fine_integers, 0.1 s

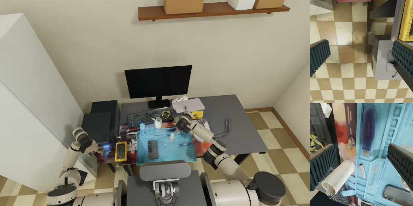R 584 -159 97, 34 18 -92, -93 -6 -36, 67. L 384 438 124, -1 -4 -100, -1 -100 4, 76. Camera -122 31 1206, 66 -3 -75, -8 -100 -3
58409,-15936,9695,-20419,18635,-1923,6714,38403,43791,12362,31020,-95,-98,7560

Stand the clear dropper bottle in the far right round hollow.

56593,-15336,9204,-23015,16403,-3328,6776,38403,43791,12362,31020,-95,-98,7560
